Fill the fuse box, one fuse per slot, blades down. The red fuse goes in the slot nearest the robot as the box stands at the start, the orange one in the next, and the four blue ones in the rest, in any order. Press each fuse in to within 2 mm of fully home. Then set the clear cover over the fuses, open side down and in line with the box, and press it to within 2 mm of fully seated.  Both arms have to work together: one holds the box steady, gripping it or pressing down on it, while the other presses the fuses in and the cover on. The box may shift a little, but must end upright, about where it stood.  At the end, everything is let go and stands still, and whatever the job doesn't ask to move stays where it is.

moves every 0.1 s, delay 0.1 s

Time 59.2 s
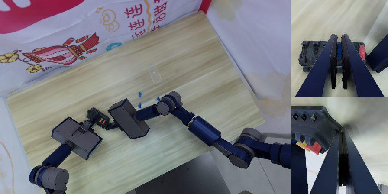C580 R463715250429567480557538427000e580659229 L456707261535575556584500446004e452680158

L500503499
L500500499
L500501498
L500502498
L500503498
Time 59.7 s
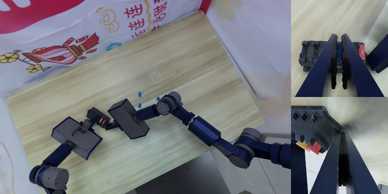C580 R463715250429567480557538427000e580659229 L456707261535575556584501446004e452680158

L500503498
L500502498
L500502498
L500503498
L500503498
L500503498
L500503498
L500502498
L500502498
L500503498
R501498499 L500503498
R501494499 L500503498
R507486504 L500502498499500500514
R512479509 L500502498499500500506
R528478518500501496500 L500498500
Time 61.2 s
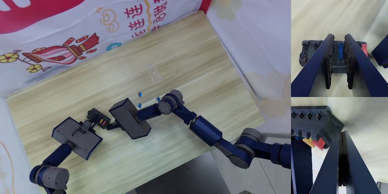C580 R466712251430568479558537427000e581660229 L456708261535576555584500446012e451680158

R540478527500502492500 L500493504
R550486532502505482531 L500488503
R556491532503508473531 L499484501
R557492533504509470514 L500482500
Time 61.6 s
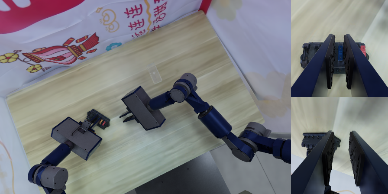C580 R484705261445582483560525424024e584660235 L455706260535577554584499446009e451679160

R557492533505510469500 L500482500
R555494532506511470500 L502484498498494495500
R553496530507511472500 L503486495495488490500
R537507521505507480500 L506486491491478482500
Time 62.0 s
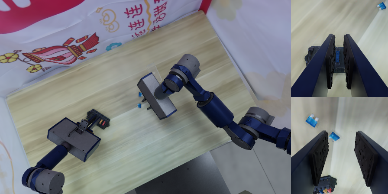C580 R509703275485599496553505416031e579650245 L456699260536576554587493451009e452678162

R522516513503504488500 L509485487488470475500
R510517505502502495500 L510485486486468473509
R502514501 L510485486485468473509
R499508500 L508488489489477480500
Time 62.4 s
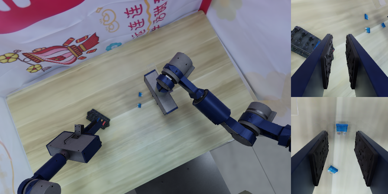C580 R517708280500600501549500413031e578646247 L459693254539573556589455497016e463678166

R499502500 L506491493493485486500
L503496497497492493500
Le499501498
Le496501498
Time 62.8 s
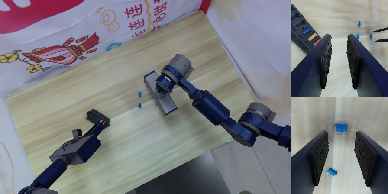C580 R517710280500600500550500413031e578646247 L461689252540572557579441519018e471677169

hold
hold
hold
R500505500500501500500
R499510499
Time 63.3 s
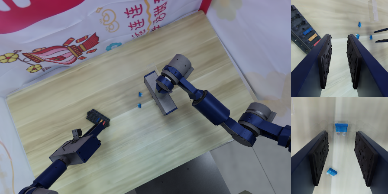C580 R517710280500600501549500413031e578646247 L461690252540572557579441519018e470677168

R499514499500502500500
R498517499
R499513499
R500506500
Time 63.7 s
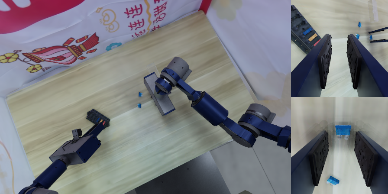C580 R516716280500600501547500412031e579647246 L461690252540572557579441519018e470677168

R500502500
hold
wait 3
R500502500500501500500
R500504499
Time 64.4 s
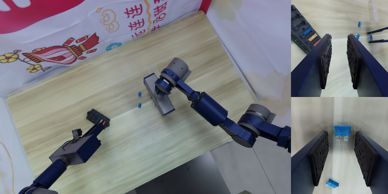C580 R516717280500600501547501412031e579648246 L461690252540572557579441519018e470677168

R500503499
hold
hold
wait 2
R500500500500500500481
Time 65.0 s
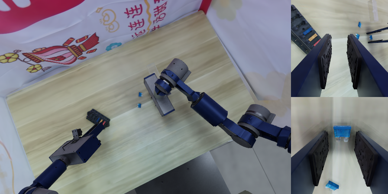C580 R516718280500600501546501411031e579648246 L461690252540572557579441519018e470677168

R500500500500500500481
R499500501500500500492
hold
hold
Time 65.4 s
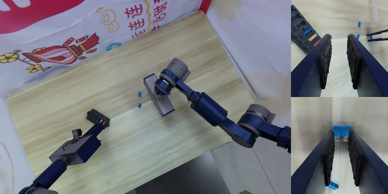C580 R516718279500600500546500411016e579648246 L461690252540572557579441519018e470677168

hold
R500495500500500500507
R500490500
R497482499500496501500
R495475498499492502500
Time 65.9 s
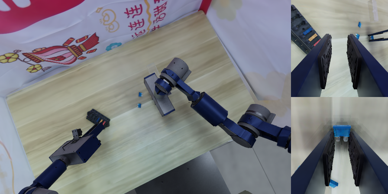C580 R516716279500600500547500412016e579648246 L461690252540572557579441519018e470677168

R488479494499480507500
R482485491500468510500
R478490488502459513500
R473490487503453516500
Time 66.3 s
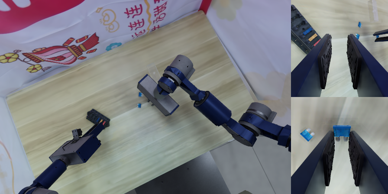C580 R510707276489599498576508436016e580648247 L461690252540572557579441519018e470677168

R473492486505452517500
R473491486508453517500
R473491486511454518500
R472490486513455519500
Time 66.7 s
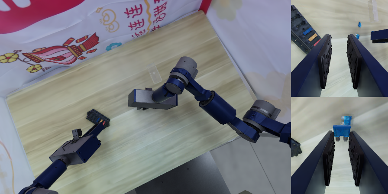C580 R498703270467594492594533505016e585652249 L461690252540572557579441519018e470677168

R473491486516457520500
R473491487518458521500 L500500501
R474492487521459521500 L503502505
R473491487523460522500 L506505509
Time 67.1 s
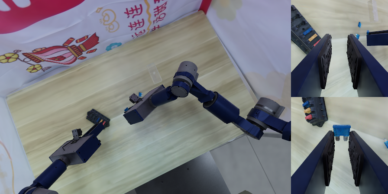C580 R486699264447584486555547569016e590655251 L461690252540572557579441519018e470677168

R475493487523465520500 L507505509
R475493488523469519500 L506504508
R476499489517478515500 L503502505
R476505491511486510500
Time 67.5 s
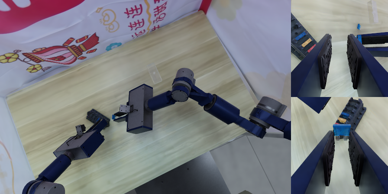C580 R475696259432571482500525597016e593657252 L463691256540572557579441519018e472677169

R483507493506493505500
R489507495
R494504498
hold
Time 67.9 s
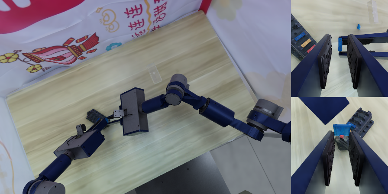C580 R468699256429568481490517598016e591657250 L463691256540572557579441519018e472677169

hold
hold
L502504502
L504508505
L505509506
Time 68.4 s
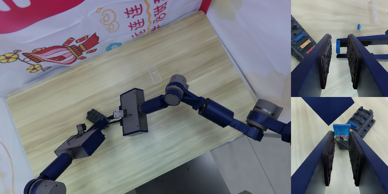C580 R468699256429568480490517598016e591657250 L464692257540572557579441519018e472677169

L504509506499500501500
L502505504
hold
hold
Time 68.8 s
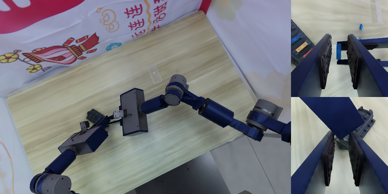C580 R468699256429568480489517598016e591657250 L465695259539572557579442519018e473677168

hold
L500500500500500500483
L500500500500500500483
hold
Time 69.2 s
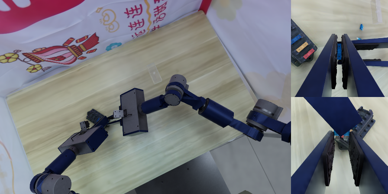C580 R468699256429568480489517598016e591657250 L465695259539572557579442519004e473677168

hold
hold
R500500500500500500514
R500500500500500500511
hold
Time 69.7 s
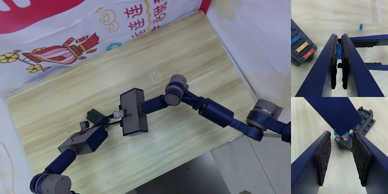C580 R468699256429568480489517598026e591657250 L465695259539572557579442519004e473677168

hold
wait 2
R505504500
R510508500
R514514498504496501500 L497501501503504504497
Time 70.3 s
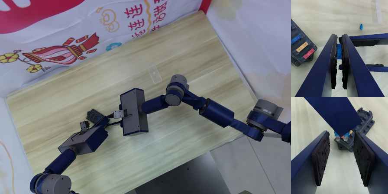C580 R469699256429568481489517598028e592658249 L465695259539572557579442519004e472677168

R515518496508491502500 L493502502505509508497
R504515491519481505500 L485506503509521518497
R492510488528472508500 L478508506514532527497
R486508487529471508473 L475508506515533528497
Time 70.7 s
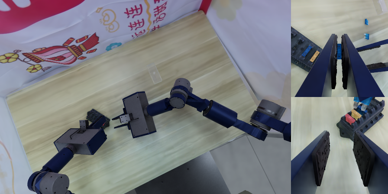C580 R473706254430568480467494594028e596660250 L461697260538574556591459492004e464678166

R484509488528472508473 L475508506514532527497
R482513493516484505495 L481510504510524520497
R481516499504496502500 L487510503506515513497
R488515499 L494509501503507506497
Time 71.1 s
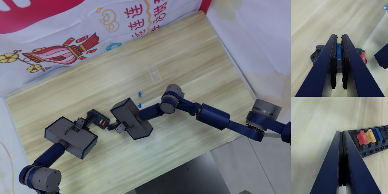C580 R466711250430568479442463573000e590657249 L453701262535576555587496450004e448677162

R496513498 L498507500
R501510499 L500503500
R502507499
R501504500
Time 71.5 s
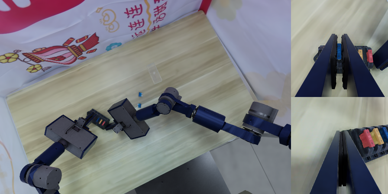C580 R463715250429567479443462573000e587655247 L452703263535576555585500447004e447677161

R501503500
R501502500
R501502500
R501502500
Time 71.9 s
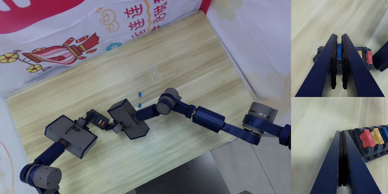C580 R463715250429567479443462573000e587655247 L452703263535576555585500447004e447677161

R501502500
R501501500
R501501500
R502502500
R502502500
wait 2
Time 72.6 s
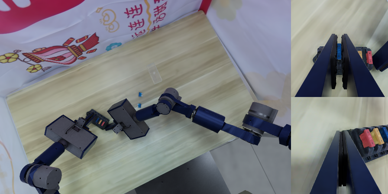C580 R463715250429567479443462573000e587655247 L452703263535576555585500447004e447677161

L500503500
L499506499
L499507498
L499507498
L499504499
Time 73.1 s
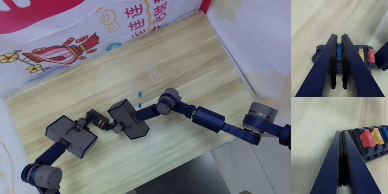C580 R463715250429567479443462573000e587656247 L452705262535576555585500447004e447678160

hold
hold
hold
L500502500
L500504500
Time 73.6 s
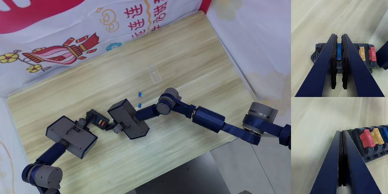C580 R463715250429567479443462573000e587656247 L451706262535576555585500447004e447678160

L499506500
L500508500
L500508499
L500507498
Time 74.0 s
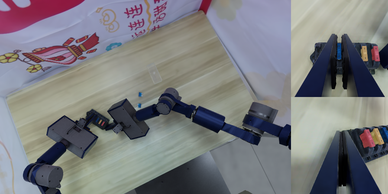C580 R463715250429567479443462573000e587656247 L451708262535576555585500447004e447678159

L500505498
hold
hold
L500500499
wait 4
R500498499
R500495499
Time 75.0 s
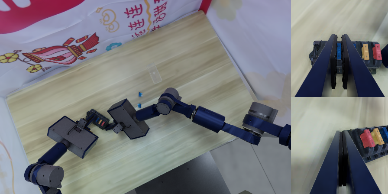C580 R463715250429567479443462573000e587656247 L451709262535575556585500447004e448679158

R506488503 L500500500500501500514
R510480507 L500500500500501500506
R521478517499502497500 L499496502
R530478524498505494500 L499492504
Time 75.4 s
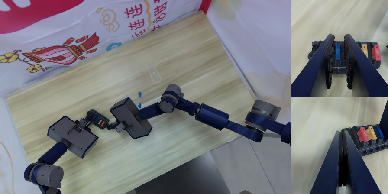C580 R467710251430568479442464573000e590656250 L451709262535576555584500446010e447678158

R535483529494516484531 L499487503
R538488530490526475531 L500482502
R535488529491532473514 L500481502
R533491526493535472500 L500481502
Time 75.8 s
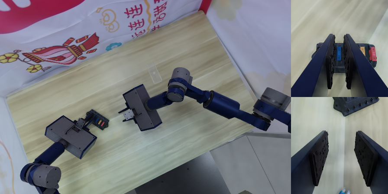C580 R483705264447584488461488591031e593650258 L451705262535577554585499447009e447677160

R530494523496533474500 L502481497498494495500
R527496522498532477500 L505482492495488490500
R516506515500522485500 L509479485491478482500
R506516508501512492500 L511475480488470475500
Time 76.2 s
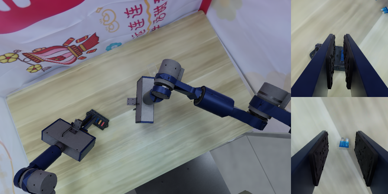C580 R495704273478597501507500600031e582637258 L452697259536576554590486460009e449677163

R502516503500506497500 L512474478487469473510
R498511500 L512474477486469473510
R498506500 L510480483490477480500
L507486490494485487500
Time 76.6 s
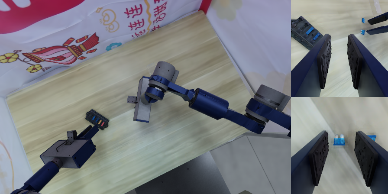C580 R497709275483599503515499599031e579635256 L457687250539573556585448508019e461677167

L503493496497493493500
L501497500
hold
hold
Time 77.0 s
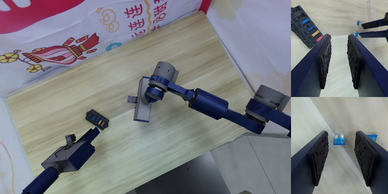C580 R497710275483599503515499599031e579635256 L458684248540572557579441519019e465677169

hold
R498504499
R497509498500499500500
R496513498
R495516498500499500500
R496512499
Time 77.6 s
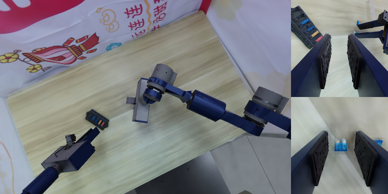C580 R495714274483598503514499599031e578635255 L458684248540572557579441519019e465677169

R498506500
R499502500
hold
hold
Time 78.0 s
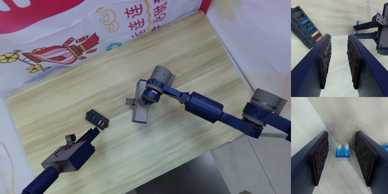C580 R494717274483598503514500599031e576634253 L458684248540572557579441519019e465677169

hold
R502502501500499500500
R503505502
R502504501
hold
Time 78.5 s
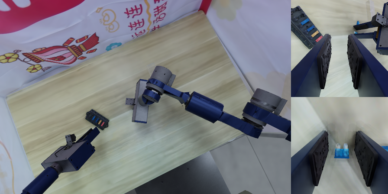C580 R494717274482598503512499599031e577634253 L458684248540572557579441519019e465677169

hold
hold
hold
R500500500500500500481
R499500500500499500481
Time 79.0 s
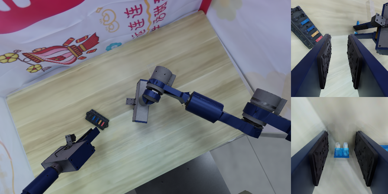C580 R494717274483598503512499599025e577635254 L458684248540572557579441519019e465677169

R500500500500500500493
hold
hold
hold
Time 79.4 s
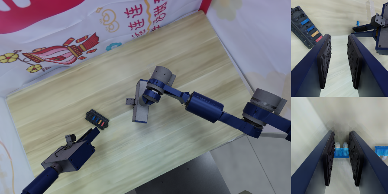C580 R494717274482598503512500599016e577635254 L458684248540572557579441519019e465677169

R500495500500500500506
R499491500
R498484499499503500500
R498476499498506501500
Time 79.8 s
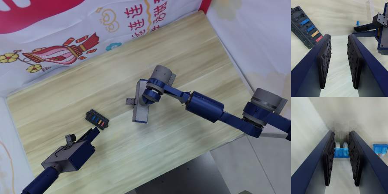C580 R495715274483599503513500599016e577634254 L458684248540572557579441519019e465677169

R494478497495518503500
R492485495492529505500
R489489492487539506500
R488491491484547506500
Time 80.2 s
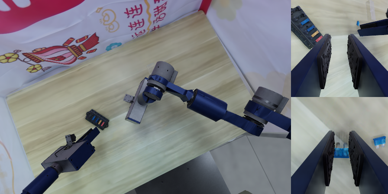C580 R491707272477597499545511588016e578635254 L458684248540572557579441519019e465677169

R487491490483546505500
R488492490483543505500
R488492491482542504500
R488493491481542503500
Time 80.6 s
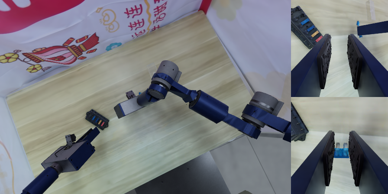C580 R486703269467594494588533533016e579641252 L458684248540572557579441519019e465677169

R487492490478543503500
R486490489476545503500
R487491490476543501500
R487492490476540501500
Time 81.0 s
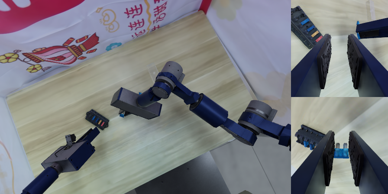C580 R481699265457590488585535460016e578645247 L458684248540572557579441519019e465677169

R487491489473541501500
R486491489471542500500
R486493490473538499500
R487494490474534499500
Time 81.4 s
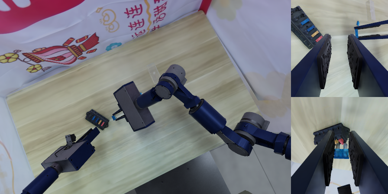C580 R475696261448584482541507409016e575648239 L458684248540572557579441519019e465677169

R486501490481523499500
R484508491488514499500
R488509494495507499500
R492507497
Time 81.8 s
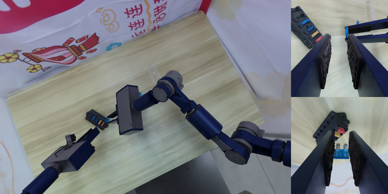C580 R469697257443580480511483402016e572647234 L458684248540572557579441519019e465677169

R496504499
hold
L501500501
L501501501
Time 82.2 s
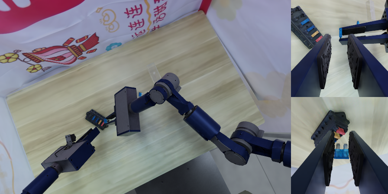C580 R468699256443580480510483402016e572647234 L458684248540572557579441519019e465677169

L503505506
L506510510
L509514514
L510517516
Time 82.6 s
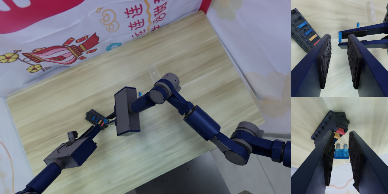C580 R468699256443580480510483402016e572647234 L459686251540572557579441519019e466677169

L508513512
L505508508
L502504504
hold
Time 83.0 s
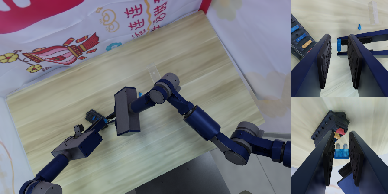C580 R468699256443580480510483402016e572647234 L462691256540572557579441519019e468677168

hold
hold
L502502502
L503504503
L504507505
